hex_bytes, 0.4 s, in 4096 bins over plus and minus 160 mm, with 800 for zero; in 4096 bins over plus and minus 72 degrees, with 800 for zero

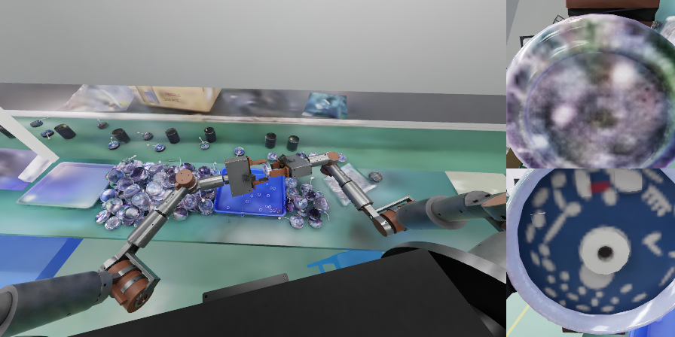R 71 548 429, -97 0 -26, -23 50 83, 63. L 45 541 422, 96 -1 26, 14 87 -48, 72. Base. Head -11 52. Camera 755, 0 78 63, 100 0 0

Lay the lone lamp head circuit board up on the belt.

7B98C468B7D17567C1B2B83079457E8037FE7FE0008008007FE800800
